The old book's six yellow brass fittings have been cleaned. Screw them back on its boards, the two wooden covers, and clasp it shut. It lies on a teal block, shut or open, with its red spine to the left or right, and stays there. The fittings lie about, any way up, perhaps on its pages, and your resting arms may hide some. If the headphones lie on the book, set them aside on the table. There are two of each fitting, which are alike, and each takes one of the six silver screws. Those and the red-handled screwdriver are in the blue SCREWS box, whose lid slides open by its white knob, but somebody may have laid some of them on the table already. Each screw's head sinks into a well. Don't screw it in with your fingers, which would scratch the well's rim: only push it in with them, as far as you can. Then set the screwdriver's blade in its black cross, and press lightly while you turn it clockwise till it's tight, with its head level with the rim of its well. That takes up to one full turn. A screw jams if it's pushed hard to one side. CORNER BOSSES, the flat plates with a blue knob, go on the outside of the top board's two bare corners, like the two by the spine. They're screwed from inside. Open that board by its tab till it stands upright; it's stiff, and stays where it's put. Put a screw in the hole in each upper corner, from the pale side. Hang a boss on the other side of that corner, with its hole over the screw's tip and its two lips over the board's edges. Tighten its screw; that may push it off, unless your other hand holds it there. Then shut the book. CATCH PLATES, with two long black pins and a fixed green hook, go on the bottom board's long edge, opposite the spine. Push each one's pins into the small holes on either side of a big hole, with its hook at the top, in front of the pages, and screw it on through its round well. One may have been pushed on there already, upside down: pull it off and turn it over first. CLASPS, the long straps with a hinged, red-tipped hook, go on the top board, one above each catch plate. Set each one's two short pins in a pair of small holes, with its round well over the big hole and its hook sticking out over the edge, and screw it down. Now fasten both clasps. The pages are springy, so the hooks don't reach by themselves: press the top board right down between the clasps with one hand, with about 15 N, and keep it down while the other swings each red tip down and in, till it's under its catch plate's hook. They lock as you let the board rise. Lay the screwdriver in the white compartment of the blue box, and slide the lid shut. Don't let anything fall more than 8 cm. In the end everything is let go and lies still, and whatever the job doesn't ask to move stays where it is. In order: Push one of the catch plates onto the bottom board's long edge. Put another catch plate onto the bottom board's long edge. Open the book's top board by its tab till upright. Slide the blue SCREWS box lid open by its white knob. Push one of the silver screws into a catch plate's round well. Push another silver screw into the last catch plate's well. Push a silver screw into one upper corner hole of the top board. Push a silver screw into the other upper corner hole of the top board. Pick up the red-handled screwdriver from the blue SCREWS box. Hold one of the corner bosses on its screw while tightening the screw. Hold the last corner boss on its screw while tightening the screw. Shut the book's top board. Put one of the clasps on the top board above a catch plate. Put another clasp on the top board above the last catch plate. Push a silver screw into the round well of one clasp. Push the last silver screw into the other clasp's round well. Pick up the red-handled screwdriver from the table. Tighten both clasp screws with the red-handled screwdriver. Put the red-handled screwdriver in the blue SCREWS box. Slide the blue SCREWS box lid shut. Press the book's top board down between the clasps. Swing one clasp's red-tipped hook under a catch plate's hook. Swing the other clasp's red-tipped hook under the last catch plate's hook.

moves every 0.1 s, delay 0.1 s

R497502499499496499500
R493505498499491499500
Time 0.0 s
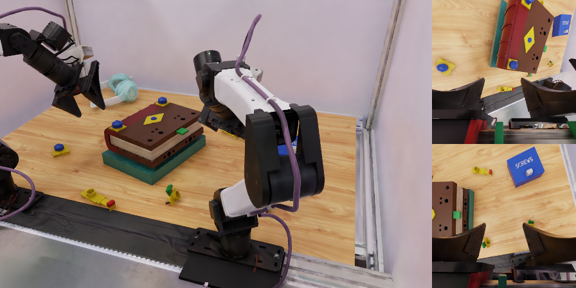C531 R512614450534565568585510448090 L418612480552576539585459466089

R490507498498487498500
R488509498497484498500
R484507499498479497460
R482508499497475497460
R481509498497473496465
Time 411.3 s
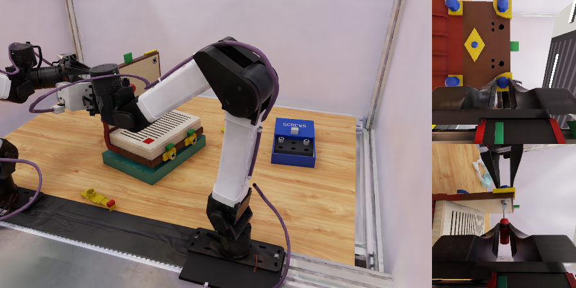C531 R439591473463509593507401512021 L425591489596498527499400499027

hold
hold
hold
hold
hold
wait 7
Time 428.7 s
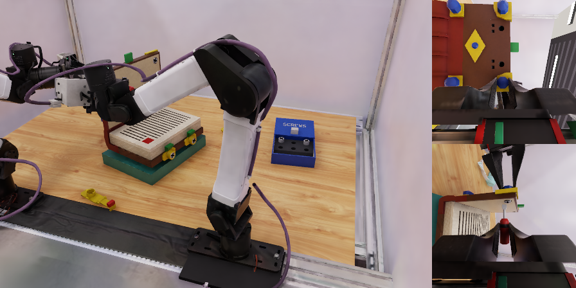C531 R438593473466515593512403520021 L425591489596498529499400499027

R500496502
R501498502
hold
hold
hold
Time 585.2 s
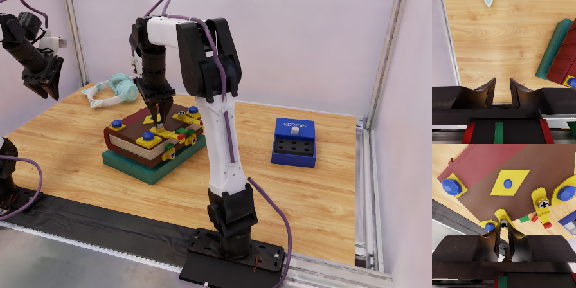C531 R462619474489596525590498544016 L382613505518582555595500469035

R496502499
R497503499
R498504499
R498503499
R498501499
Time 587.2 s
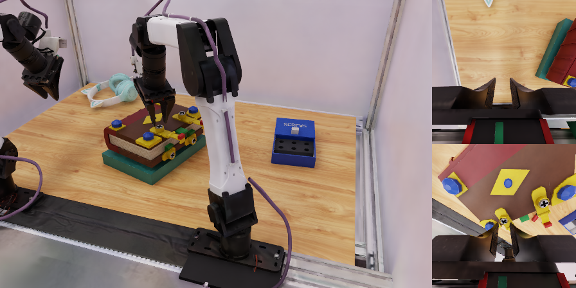C531 R462614475488595527590499544026 L382613505518582555595500469035

R543486497494508503500
R539491496495507503500
R538495495496506505500
R536502493497505506500
R540505494497506508500
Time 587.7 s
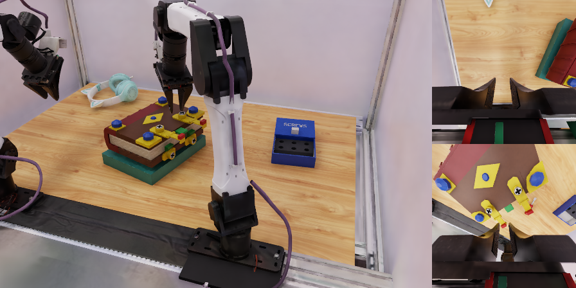C531 R476610474488596525594503534022 L382613505518582555595500469035

R544510499498508508500
R540514502500507509500
R537519503500506509500
R524516505500503507500
R521519511500503507500
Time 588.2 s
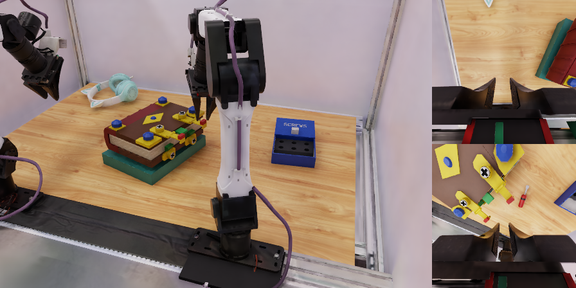C531 R493614471485596524597510521022 L382613505518582555595500469035

R519524514501503507500
R524533515499504508500
R522530513499504507500
R519531520500503507500
R516536524500503507500
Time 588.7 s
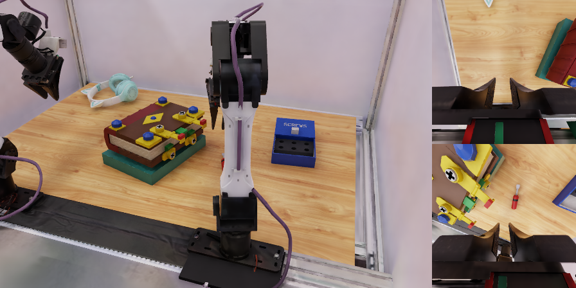C531 R503622473481595525598516513022 L382613505518582555595500469035

R518543527499504507500
R514536521499503506500
R511531525500503506500
R508526527502502505500
R508525530502502505500
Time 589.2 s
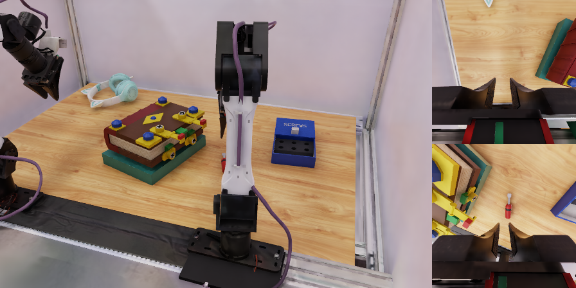C531 R508632479479595524598520508022 L382613505518582555595500469035

R509523529502503505500
R508517528503503505500
R506511525503502505500
R502509519503501504500
R500510512502501504500
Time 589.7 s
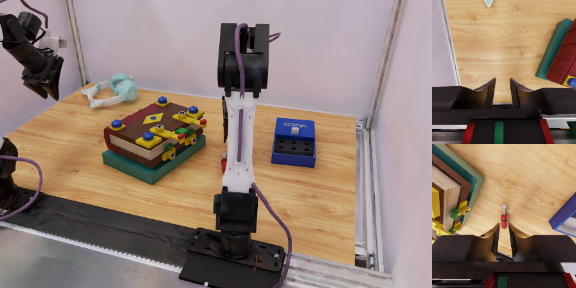C531 R510639485477594525597522505022 L382613505518582555595500469035

R498511507501500503500
R496513504500500503500
R495516500498500503500
R494517498498500503500
R496515499498500503500
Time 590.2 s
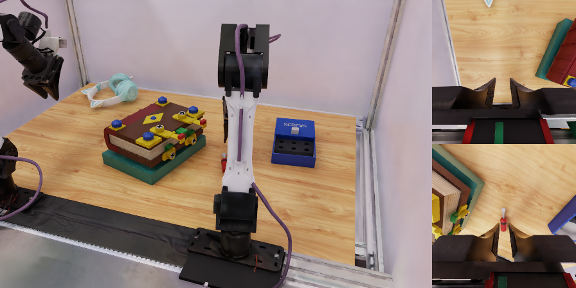C531 R510641487477594527597522506022 L382613505518582555595500469035

R496513500498500503500
R497510502499500503500
R497509502499500503500
R497509502498500503500
R496509501498500503500
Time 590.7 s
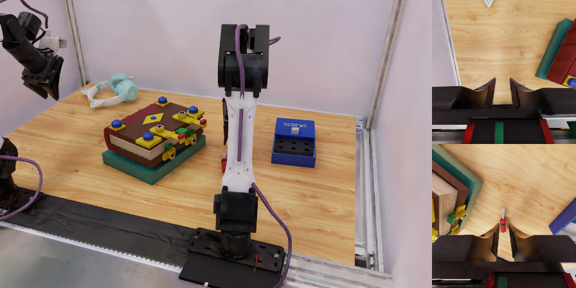C531 R510642487477593527597522506022 L382613505518582555595500469035

R497509501498500503500
R498507501
R499504500
R499501500
hold
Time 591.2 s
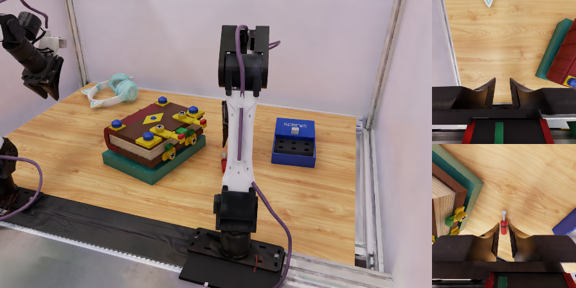C531 R509644487475593526597525506022 L382613505518582555595500469035

hold
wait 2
R502507498499501502500
R504513497499502504500
R502518497499502505500
R501518498500502505500
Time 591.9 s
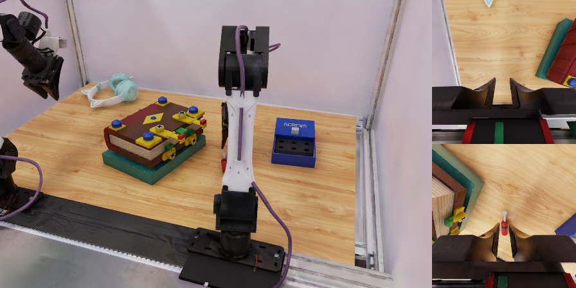C531 R508646486472593525596527505022 L382613505518582555595500469035

R501514501501502503500
R499509503
R498507505
R497507504502500500500
R495508502
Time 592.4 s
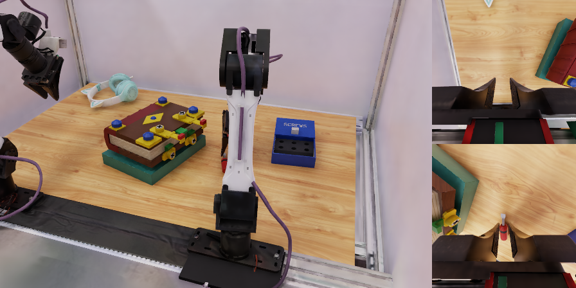C531 R508651485470592525595530504022 L382613505518582555595500469035

R494508501
R496506501
R496504502
R497502502
R498502501
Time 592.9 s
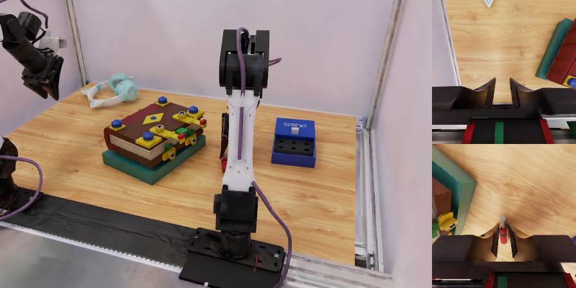C531 R507653485470592526595530503022 L382613505518582555595500469035

R498501501
R498501500
hold
hold
hold
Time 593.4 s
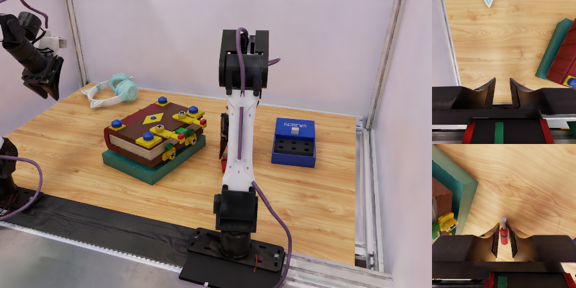C531 R507653485470592526595530504022 L382613505518582555595500469035

hold
hold
R501500500500499500477 L511494491506502500500
R501500500500499500477 L522488483511505500500
R501500501500499500487 L525486479514505500500
R501487502501499500495 L525482477515505499500
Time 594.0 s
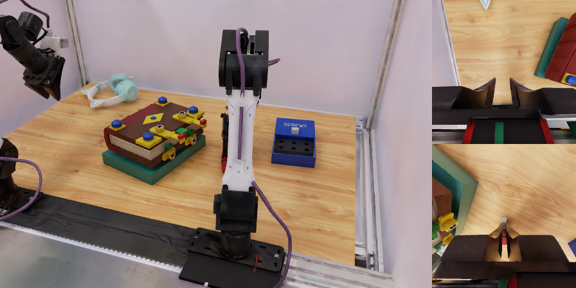C531 R506654485470592526595530504006 L386611501521579558593502464035

R501475504502499500495 L521482478515503500500
R502468505502499500495 L519486480513502500500
R506451497500504505495 L521478475516503500500
R510438487497508510495 L522470472518502500500
R503429475494511515495 L524465467520503500500
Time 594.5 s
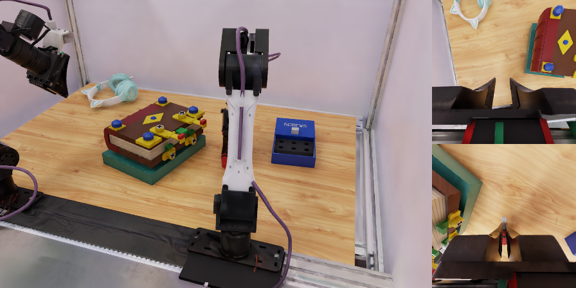C531 R507647485468592523595532502006 L399602488533564569586509450035

R498425470492513518495 L521463465521501500500
R484432468491512518495 L515462472522498499500
R473441468490509518495 L511464479521495499500
R471450471490508517495 L507470487519492499500
R468451475491509517495 L509472489519493499500
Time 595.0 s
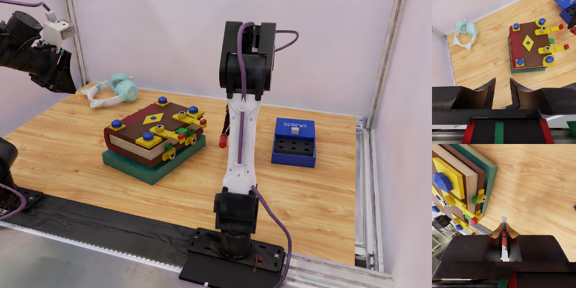C531 R505629477457588521588546487006 L411591473546549574578518439035

R466450478492510517495 L512472487520495498500
R467452481493509515495 L511472488519497497500
R462451484494509515495 L515476489520498497500
R460452487494509516495 L519480490521499497500
R460455489494509515495 L521483490520500498500
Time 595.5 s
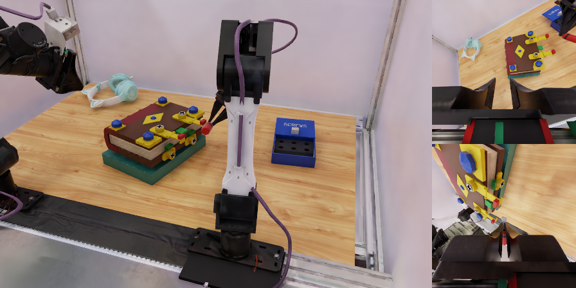C531 R494617471445582516577557472006 L419585464550533580575530441035

R459455494494509516495 L528486489520501497500
R458455499495510516495 L532491490520502498500
R459456501496510515495 L532494491520503499500
R458458505496509515495 L538497493519504499500
R459459509496509514495 L542496495517504498500
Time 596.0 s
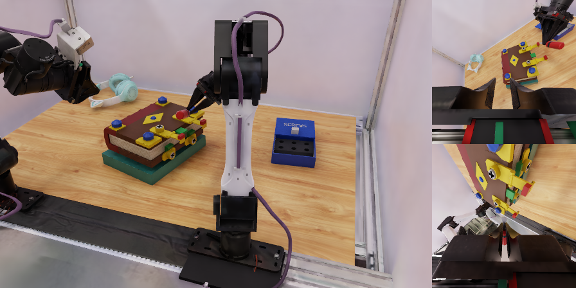C531 R479608469436576514566563458006 L432586459556517581570543443035

R459460513496509514495 L544497496516505497500
R462463515496509514495 L544499498514504497500
R466467516496508513495 L540501500512505496500
R471471516497507511495 L535500501510506495500
R475475515498505510495 L528497500508506495500
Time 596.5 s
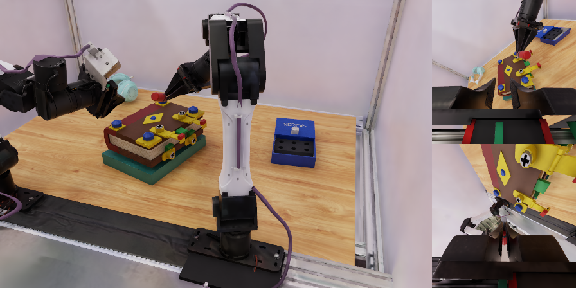C531 R466600474429569515554567449006 L447590458560504580566553447035

R479477512499504509495 L523496500506505495500
R485480509500503508495 L517497499504504496500
R488485506500502506495 L511499502503503497500
R490489503501501504495 L507500504502503498500
R490493501501500504495 L505502506
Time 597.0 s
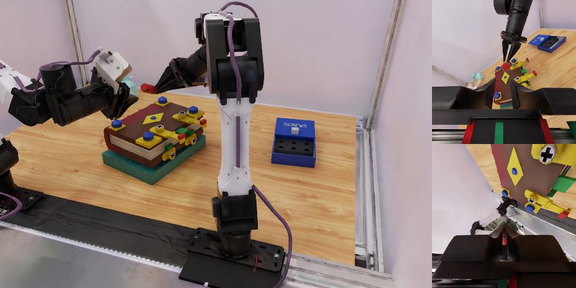C531 R461598476427566516549567444006 L452589459562498578568552448035

R490495500501500503495 L505503506
R491498499 L505504505
R492501497 L506505505501502501500
R494501497 L505505503
R496497498 L505505501
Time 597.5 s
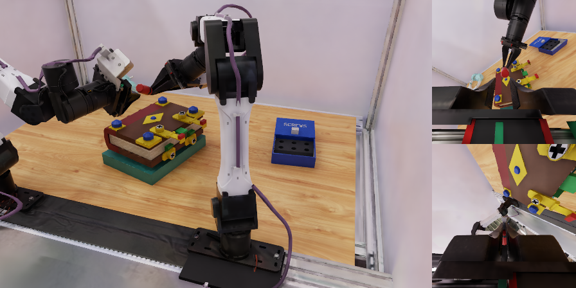C531 R458600476426566515548567443006 L453589461562497579568552448035

R498493500 L504505500501503501500
R499492499 L504504499501503501500
R499493498 L503504500
R499493498 L503504500
R499493498 L502504500
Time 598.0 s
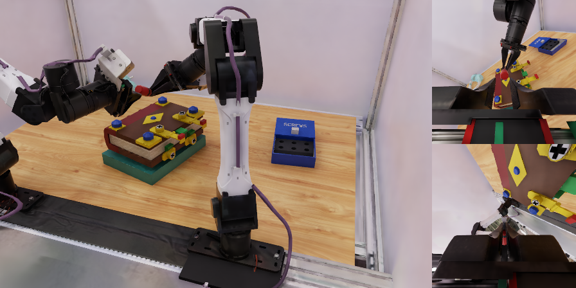C531 R458600477426566516548567444006 L453589461563497578567552447035

R499493498 L502503500
R499493497 L501502499
R499494497
R499497498
hold
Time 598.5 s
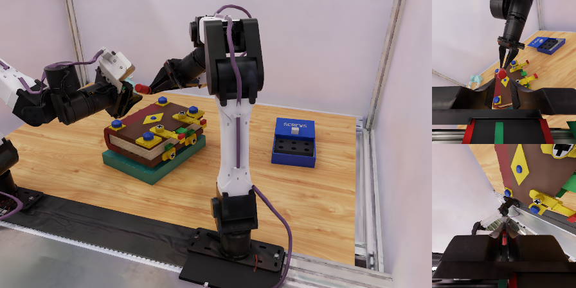C531 R458598476426565518547569445006 L454590461564497577566552447035

hold
hold
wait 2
L505498507499498499500
L511496515497497498500
L511495514497497498500
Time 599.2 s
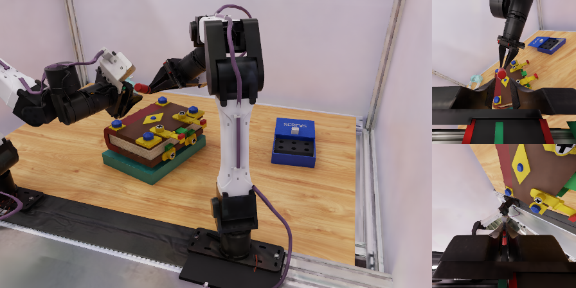C531 R458598476425564517547569445006 L454591463563497578567554448035

L513492514496498496500
L514491511496500495500
L514493512497500495500
L512496512497500497500
L510497508498501497500
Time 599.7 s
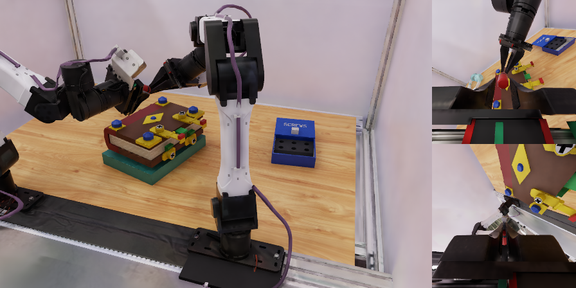C531 R458598476425564517547569445006 L457592469560499580569552450035

L509494506498501496500
L508494506498501496500
L508495506498501496500
L508495507498501496500
L507494505498501495500
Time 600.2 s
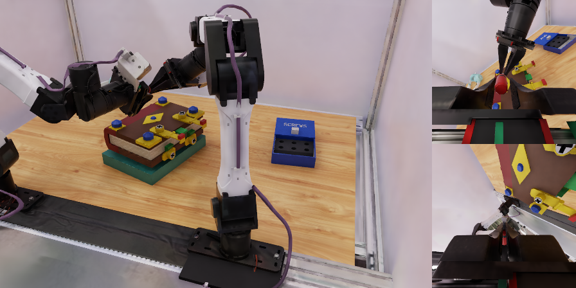C531 R458598476425564517547569445006 L458594472560500580568553449035

L507493502499501495500
L506491500499501495500
L505490499499501495500
L504490500499500495500
L503490500499500495500
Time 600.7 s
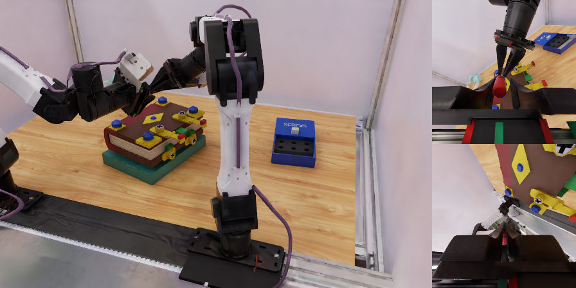C531 R458598476425564517547569445006 L459595473561500579568553449035

L503490500499500496500
L503491500499500496500
L502493500499500497500
L501497500
hold
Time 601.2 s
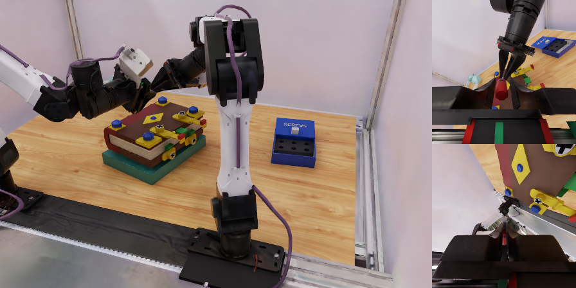C531 R458598476425564517547569445006 L460593472561498579569550448035

hold
hold
L500500500500500500465
L500500500500500500465
L499500500500500500475
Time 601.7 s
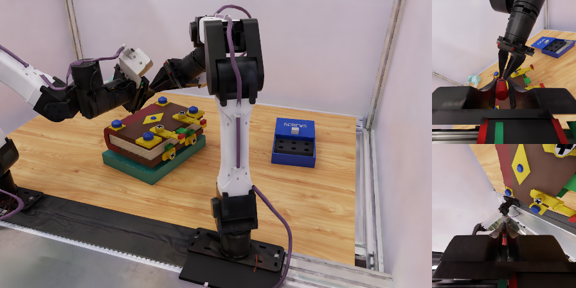C531 R458598476425564517547569446006 L460593472561498579569550448024

L499499501500500500476
L499499501500500500476
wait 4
R500499499498500500516
R500500499498500500516
R500499499498500500514
R501500498 L498496501500499498477
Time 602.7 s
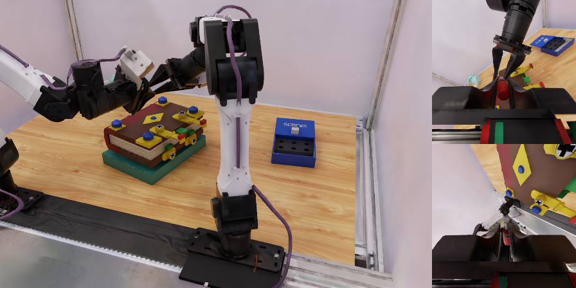C531 R458598477425564518546569445020 L461594472562500578567551447023

R501500497 L498496502500498498478
R501500497 L498496502500498498478
R501500497 L498496501
R515490501 L499496501
R528481504501499501500 L499496501
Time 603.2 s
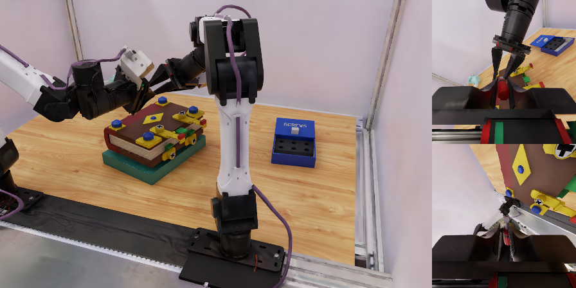C531 R458598477425564517547569444020 L461593472562499578568551447023

R531481503 L499497501
R529484502 L497501502
R521489502503500500500 L498505500500499503490
R513493501503499499500 L500505497500501503490
R512493504504499499500 L501505496500502503490
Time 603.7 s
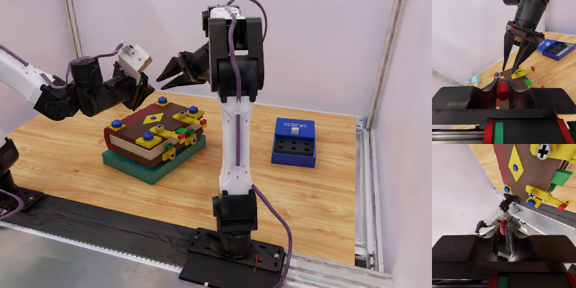C531 R466593476425565513547566442020 L460591473560497580571548449021

R514494506505500499500 L502505496500502503490
R514494507505501499500 L501505497500502503490
R511495507505501499500 L501505498
R508495507506501500500 L501504499
R506496508506500500500 L501502499
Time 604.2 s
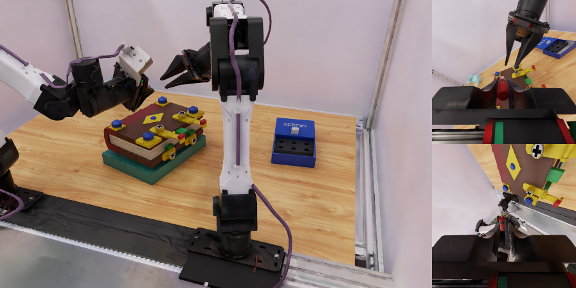C531 R468592476425565512547565441020 L460592473560498580570549449021

R506497508506501500500
R506496508506501500500
R506496509506501500500
R505496508506501500500
R503497507505500500500
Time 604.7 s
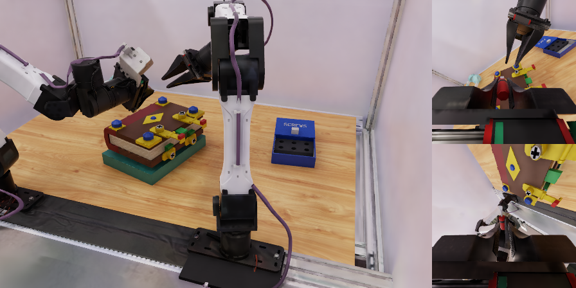C531 R470592476425565514547566442020 L460592473560499580570550449021

R501498505504500500500
R500498503
hold
hold
hold
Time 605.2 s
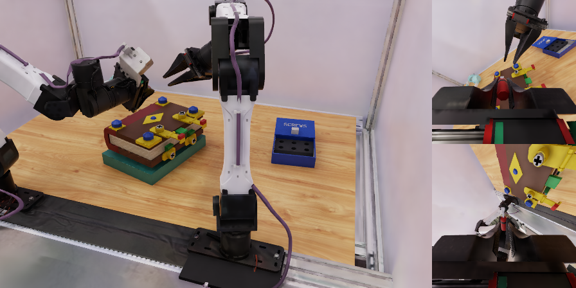C531 R470592478425565516547568444020 L460592473560499580570550448021

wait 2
R509501496502500496500 L504499506493500502490
R519502494503500491500 L508497512485499503490
R528503491505500487500 L514498516479499506490
R533504488506500484500 L516501519476499508490
R538510482505499481500 L513513516476501511490
